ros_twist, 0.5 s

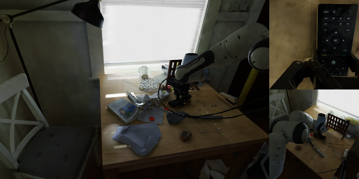R 651 -248 14, 0 0 -100, 94 -33 1, 55. Camera 282 607 646, 58 -62 -53, -72 -70 3

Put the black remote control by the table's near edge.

twist: {linear: {x: 0.000, y: -0.002, z: 0.039}, angular: {x: 0.00, y: 0.00, z: 0.00}}
gripper: {position: 0.015}
